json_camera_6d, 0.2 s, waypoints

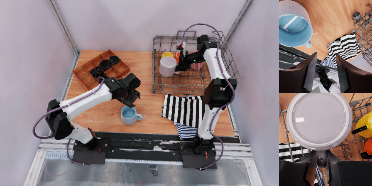R 227 -151 936, -77 15 62, 32 -75 58, 15. L -21 44 865, 19 17 97, 54 -84 5, 44. Camera 928, -1 -52 -85
{"right": {"position": [0.227, -0.151, 0.936], "rotation": [-0.557, -0.639, -0.530, 0.315, -0.753, 0.577], "gripper": 0.015}, "left": {"position": [-0.021, 0.044, 0.865], "rotation": [-0.822, -0.511, 0.252, 0.538, -0.842, 0.046], "gripper": 0.044}}

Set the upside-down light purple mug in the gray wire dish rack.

{"right": {"position": [0.219, -0.148, 0.917], "rotation": [-0.561, -0.564, -0.607, 0.195, -0.802, 0.565], "gripper": 0.000}, "left": {"position": [-0.051, 0.066, 0.886], "rotation": [-0.840, -0.528, 0.129, 0.542, -0.801, 0.255], "gripper": 0.042}}
